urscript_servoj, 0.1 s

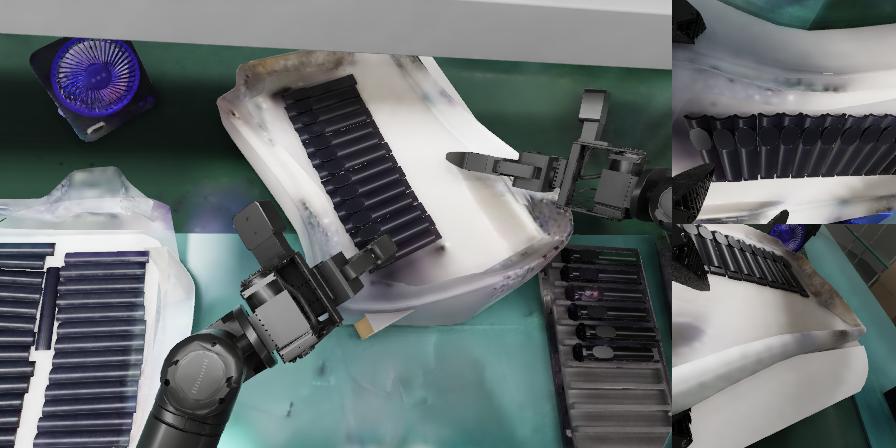R joints -21 -27 13 -88 -61 58 12, 534 -109 109, 47 69 -55, 32 -71 -62, 92. L joints 16 23 -8 -125 105 37 52, 353 60 113, 48 -52 -71, 29 -67 69, 92. Camera 143 203 822, 35 -14 -93, -4 -99 13
servoj([-0.3714, -0.4739, 0.2261, -1.5317, -1.0591, 1.0178, 0.2088]) # right
rq_move(0) # right
servoj([0.2734, 0.4043, -0.1419, -2.1902, 1.8289, 0.6447, 0.9009]) # left
rq_move(0) # left

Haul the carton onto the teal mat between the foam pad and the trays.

servoj([-0.3608, -0.4667, 0.2342, -1.5667, -1.0957, 1.0514, 0.2296]) # right
servoj([0.2929, 0.3919, -0.1537, -2.2207, 1.8425, 0.6495, 0.8793]) # left
